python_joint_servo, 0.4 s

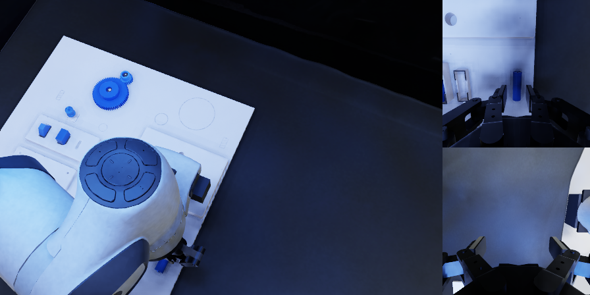R joints 0 -41 0 -154 0 111 44, 322 -254 298, -3 0 -100, -100 0 3, 85. L joints -10 -3 -14 -167 -2 164 -62, 309 117 57, 0 0 -100, -7 -100 0, 28. Camera 196 -13 787, 37 13 -92, 33 -94 0
right.servo_j([-0.001, -0.708, -0.006, -2.685, -0.004, 1.944, 0.776])
right.gripper.move(0.085)
left.servo_j([-0.169, -0.057, -0.247, -2.922, -0.042, 2.865, -1.089])
left.gripper.move(0.028)

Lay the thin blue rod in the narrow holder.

left.servo_j([-0.159, 0.010, -0.246, -2.916, -0.003, 2.927, -1.092])
